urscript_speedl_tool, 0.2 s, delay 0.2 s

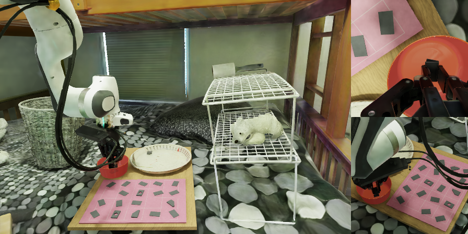R -258 440 823, -2 100 -1, -81 -2 58, 18. Camera 488, -1 29 96, 100 4 0

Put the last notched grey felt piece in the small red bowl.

speedl(in_tool([0.000, -0.002, -0.004, 0.00, 0.00, 0.00]), a=5)
rq_move(245)
